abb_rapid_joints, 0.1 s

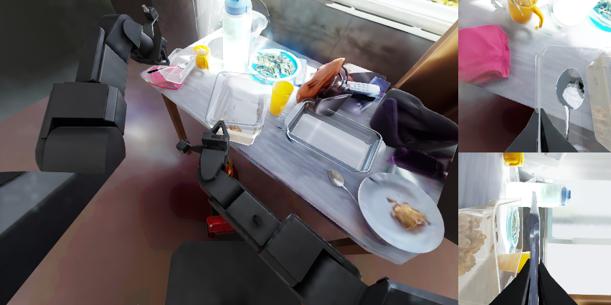R joints -9 -6 45 -80 88 1 54, 560 41 129, 99 -14 0, 1 1 100, 7. L joints 51 -12 -3 49 27 -24 -72, 774 221 184, 47 -35 -81, -36 -91 18, 1. Torso joints 60. Base. Camera 217 23 558, 50 -1 -86, -1 -100 1
T_ROB_R: MoveAbsJ [-9.1,-6.3,45.0,-79.7,88.3,1.3,53.5], vmax, fine, tool0;
T_ROB_R: g_MoveTo 6.7;
T_ROB_L: MoveAbsJ [50.8,-11.9,-3.2,49.4,26.6,-24.1,-71.8], vmax, fine, tool0;
T_ROB_L: g_MoveTo 1.4;
Set_torso [60.0];
Set_base [0.0,0.0,0.0];

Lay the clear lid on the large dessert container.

T_ROB_R: MoveAbsJ [-9.3,-6.2,45.1,-79.1,88.1,0.1,53.6], vmax, fine, tool0;
T_ROB_R: g_MoveTo 0.6;
T_ROB_L: g_MoveTo 0.0;
Set_base [0.0,0.1,0.0];
